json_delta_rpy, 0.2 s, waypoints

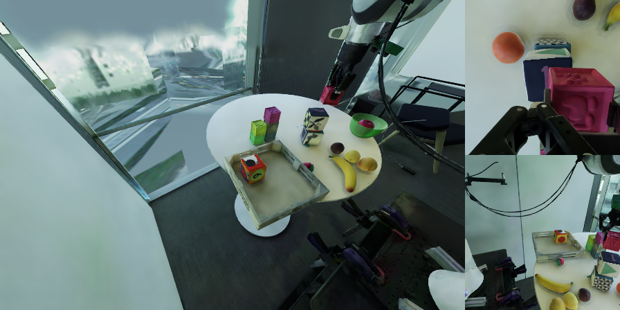R 591 -201 254, 0 1 -100, -74 67 1, 50. Camera 311 446 516, 59 -37 -72, -54 -84 -1

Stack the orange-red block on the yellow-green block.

{"arm": {"position": {"x": 83.9, "y": 112.5, "z": 10.0}, "rotation": {"roll": -1.1, "pitch": 0.4, "yaw": 15.8}, "grip": 0.12}}
